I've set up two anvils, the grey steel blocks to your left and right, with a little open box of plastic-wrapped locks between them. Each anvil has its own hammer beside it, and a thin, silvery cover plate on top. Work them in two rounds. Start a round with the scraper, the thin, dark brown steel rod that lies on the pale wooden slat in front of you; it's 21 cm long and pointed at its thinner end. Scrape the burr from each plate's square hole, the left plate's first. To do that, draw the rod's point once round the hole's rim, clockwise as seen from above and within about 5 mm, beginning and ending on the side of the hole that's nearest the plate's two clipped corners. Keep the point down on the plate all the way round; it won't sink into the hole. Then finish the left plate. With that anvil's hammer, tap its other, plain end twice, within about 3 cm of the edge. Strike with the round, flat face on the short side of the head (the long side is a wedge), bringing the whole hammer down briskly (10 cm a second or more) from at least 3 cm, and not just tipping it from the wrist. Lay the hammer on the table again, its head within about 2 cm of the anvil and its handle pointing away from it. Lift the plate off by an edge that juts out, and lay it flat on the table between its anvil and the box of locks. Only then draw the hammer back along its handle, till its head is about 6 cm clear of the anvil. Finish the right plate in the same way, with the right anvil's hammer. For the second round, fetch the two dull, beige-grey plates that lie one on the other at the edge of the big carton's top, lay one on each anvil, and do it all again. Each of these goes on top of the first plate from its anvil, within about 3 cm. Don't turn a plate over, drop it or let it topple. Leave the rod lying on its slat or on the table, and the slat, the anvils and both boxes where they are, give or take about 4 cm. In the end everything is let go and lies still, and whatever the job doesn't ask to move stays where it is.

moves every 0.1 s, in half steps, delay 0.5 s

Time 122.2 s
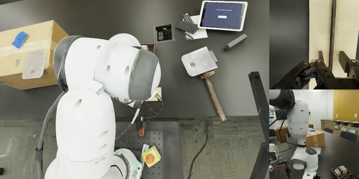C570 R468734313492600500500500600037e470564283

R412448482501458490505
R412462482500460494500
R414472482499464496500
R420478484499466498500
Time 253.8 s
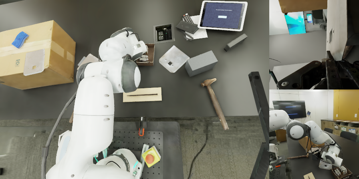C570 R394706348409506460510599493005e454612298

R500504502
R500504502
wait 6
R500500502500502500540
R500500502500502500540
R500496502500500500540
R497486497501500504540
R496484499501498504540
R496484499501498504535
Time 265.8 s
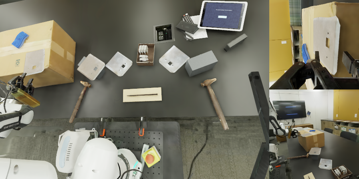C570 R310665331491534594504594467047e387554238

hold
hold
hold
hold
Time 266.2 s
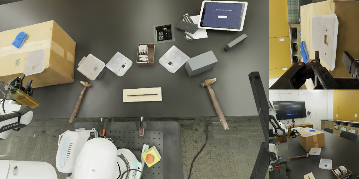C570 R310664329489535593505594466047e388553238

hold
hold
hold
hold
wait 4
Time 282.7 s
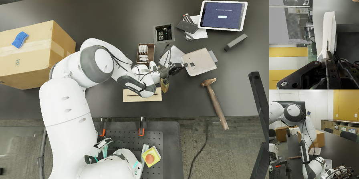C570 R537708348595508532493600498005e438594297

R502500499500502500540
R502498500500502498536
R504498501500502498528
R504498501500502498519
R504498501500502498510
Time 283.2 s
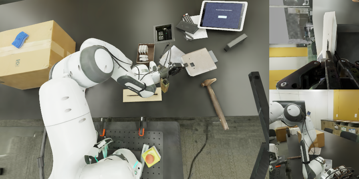C570 R537709348595508532492600497016e438594297

hold
R501498502
R501498504
R501498504
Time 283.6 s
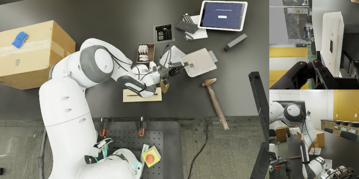C570 R537709347595508532492600497051e438594297

hold
hold
hold
hold
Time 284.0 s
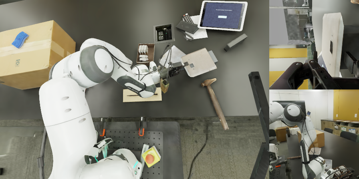C570 R537708347595508531492600498052e438594297

R485502494
R468504490
R451504483
R437500480
R443470479
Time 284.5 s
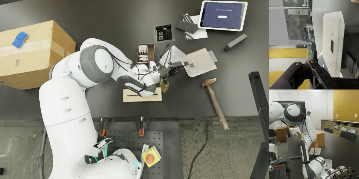C570 R537708348595508531492600498052e438594297

R452440479
R464416480499506506492
R472402479498514514492
R477410478498524524494
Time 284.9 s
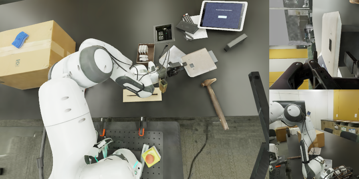C570 R532709346595507530493600498052e436592297

R476428473495532534500
R471450468495536542500
R470466463496538547500
R465480460500538548500
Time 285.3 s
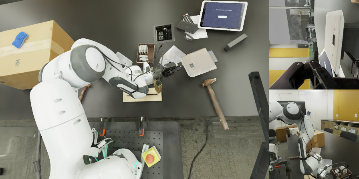C570 R528702346596507529494600498044e434586295

R460486461502536548500
R454490461502536548500
R452492461502534548500
R448494462505534547500
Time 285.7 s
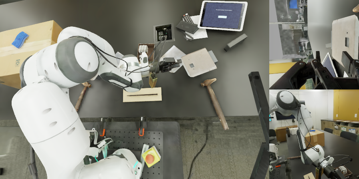C570 R525692344597520511480598500044e436572290

R447496464507534547500
R447498464507534545500
R447500466507534545500
R447500466509534546500
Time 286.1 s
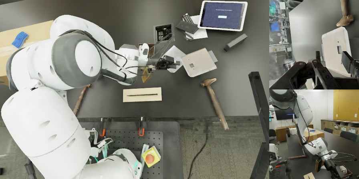C570 R520690338590542489458591508044e443561285

R444502467509534544500
R446504468510534542500
R446504468510534542500
R446506468510536540500
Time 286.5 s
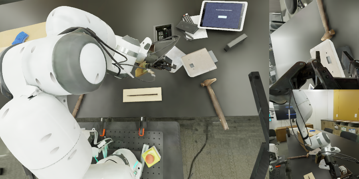C570 R514690334578558475445582518044e448556281

R448508470510536540500
R450510471509536537500
R449510473509536537500
R451512473509538537500
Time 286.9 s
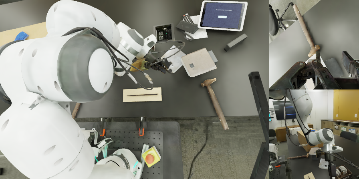C570 R506690329558573463435568533044e453552278

R453514474508538535500
R455514474508540535500
R455516474508540533500
R457520475506540533500
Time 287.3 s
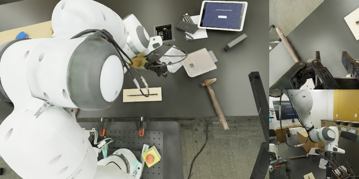C570 R498693325531584455431552550044e459550275

R457522475506540533500
R458528477506540533500
R460534479506540533500
R461540482507542531500
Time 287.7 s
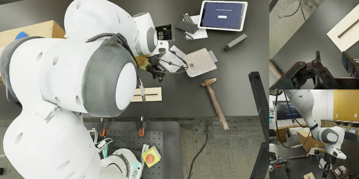C570 R491696321504589454435538566044e464549274

R463546484507542531500
R462550488507544529500
R463554491510544527500
R463558491510544525500
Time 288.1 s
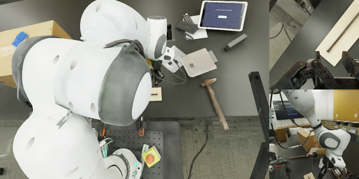C570 R485698318482588457444526578044e470550272

R464560489510546525500
R464560489511544521500
R468558488510540517500
R472550489507534512500
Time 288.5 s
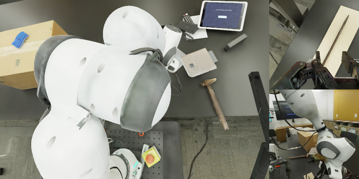C570 R478704316455584468461514591044e478554272

R476542490506528508500
R480534491505524505500
R482528491503520503500
R486526490504516501500e511510499
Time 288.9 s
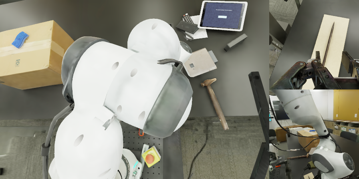C570 R473712315439578484481505598044e486558271

R488524491504514501500e510510501
R488524489502514500500
R491526487502514500500
R493522486500512498500
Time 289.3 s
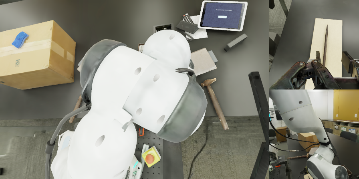C570 R470716314434575493492502600044e490561270

R497518489500508498500
R499514489
R500510492
R502510492
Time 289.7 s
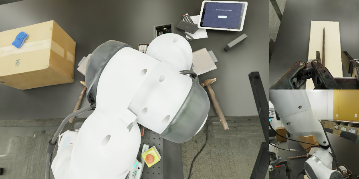C570 R468718314432574498498500600044e491562270

R502510492
R500508492
R500506494
R499502496
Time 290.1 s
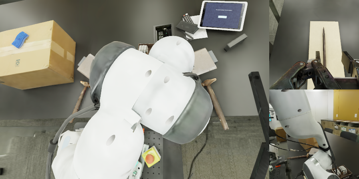C570 R467719314432573500500499600044e492563270

R500500500
hold
hold
hold
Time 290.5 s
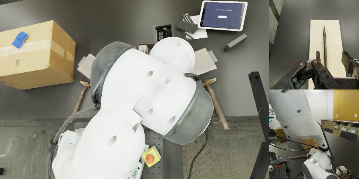C570 R467720313433574501501500600044e493563269

R501522502498500514500
R501540502499500527500
R501542502499500527500
R506552501499498527500
R506550500500496523500
R506540500499494518500
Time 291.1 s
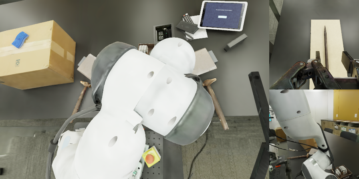C570 R467720313432573501501500600044e495566269

R506536500501494513500
R504530499499492510500
R505524497500492508500
R505520495499492506500
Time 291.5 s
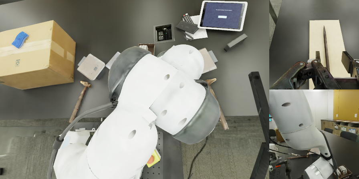C570 R467726313425566503504500600044e499572270

R506520493499492506500
R506514491499492504500
R506514491499492504500
R506514491499492504500
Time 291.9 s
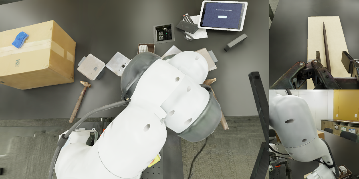C570 R467732314423563504504500600044e502579271

R507512489499492504500
R507508489499492504500
R505506489499492504500
R505504489499492504500
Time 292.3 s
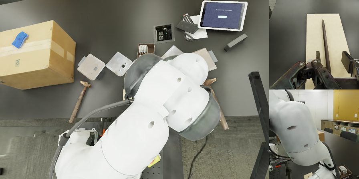C570 R467733314422563504504500600044e503581272

R507502489499492504500
R504502493499494504500
R503500495
hold
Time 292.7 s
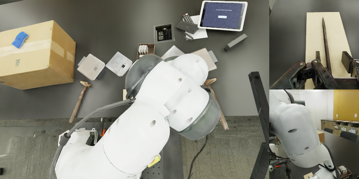C570 R467735314422563504504499600044e503583272

hold
hold
hold
hold
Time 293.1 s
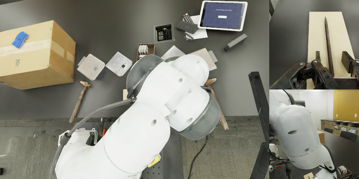C570 R468735313421561502502500600044e503584272

hold
hold
hold
hold
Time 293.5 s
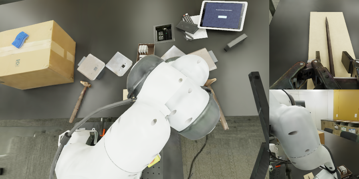C570 R467735313421561501501500600044e503584272

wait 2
R500498502500500500460
R500498502500500500460
R500498502500500500460
R498500500499500498468
R498500500499500498477
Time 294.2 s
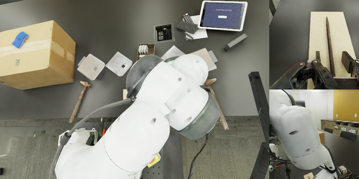C570 R468735313421561501501500600044e503584272

R500500500499500498487
R500500500499500498491
R500500498499502498491
R500500498499502498491
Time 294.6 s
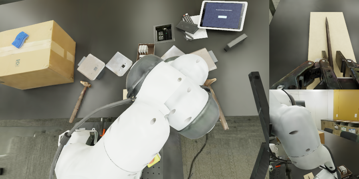C570 R468735313421561501501500600012e503584272

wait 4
R500472500
R498444500
R495418503500498498491
R490398506499496496491
R473396518499492496491
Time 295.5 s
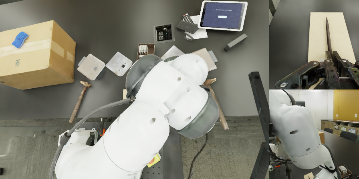C570 R467735313421561500501500600010e502582272

R458400528497490495491
R443414539497488497491
R435426545498488500491
R432440549498488501491
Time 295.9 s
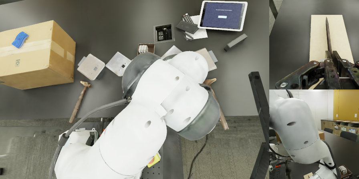C570 R468727313423564500500500600010e499575271

R435448552499488504491
R439452554499490504491
R441454559499490504491
R442454566500492502491
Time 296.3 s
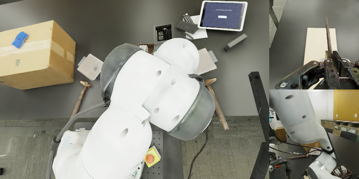C570 R462716319426567496496501600010e493567272

R443456570500490502491
R443456570500490502491
R443456570500490502491
R445456569500490500491
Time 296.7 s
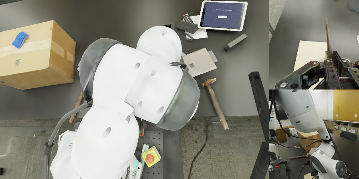C570 R451710328427568492490501599010e486563274

R446454567500490500491
R448454567499490498491
R448452567499492498491
R446452567499492496491
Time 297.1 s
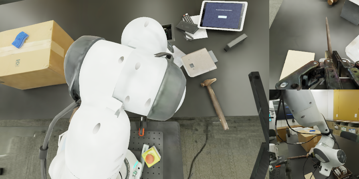C570 R442705338429570490487501599010e480561277

R446452565501490496491
R448454565501490494491
R451456562502490492491
R467466547499492496491
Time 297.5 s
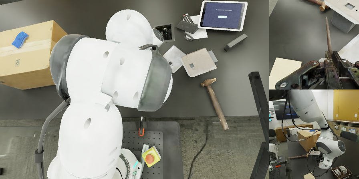C570 R433699348432573489484500599010e474560279

R471478542500490494491
R477486540500490494491
R480492536498488493491
R489508526497490495491
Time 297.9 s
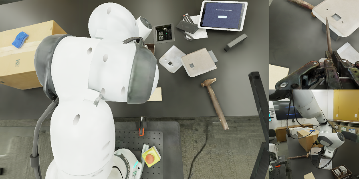C570 R425693357436576488480499598010e469559280

R497520518496492499491
R506530510496494501491
R510534509495496503491
R510528511495498503491
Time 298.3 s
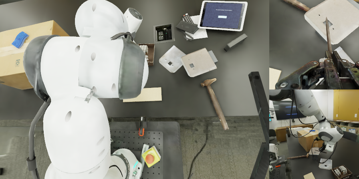C570 R420690362440579487476498597010e465559282

R507526512
R505526512
R505528512
R505526514
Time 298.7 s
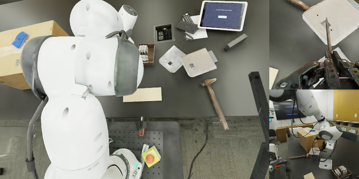C570 R419693362442580486475499597010e463560283

R505520514
R504516516
R505514514
R507512514
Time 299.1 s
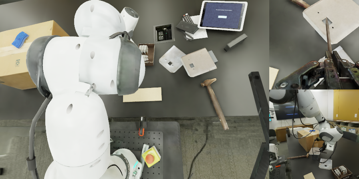C570 R419695362441580485475500597010e464562284

R507512514
R505510512
R502508507
hold
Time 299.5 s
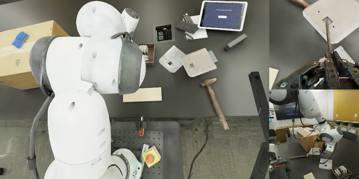C570 R419696362441579485475500597010e464563285

R499498498
R499494496
R499492496
R501494496
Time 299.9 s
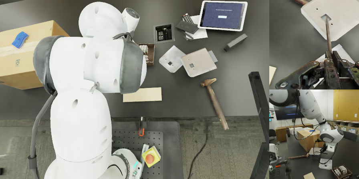C570 R420698364441580485475500597010e464565286

R501496496
R501496496
R501496496
R501496496
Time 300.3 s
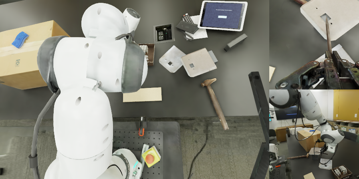C570 R420698364441579484474500597010e465566286

R501496496
R501496496
R501496496
R501496496
R501496496
R501498496
R501498496
R501500494
R501500496
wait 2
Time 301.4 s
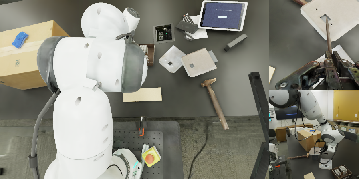C570 R420697364441579484474500597010e465566286

hold
hold
hold
R500500502502500499491
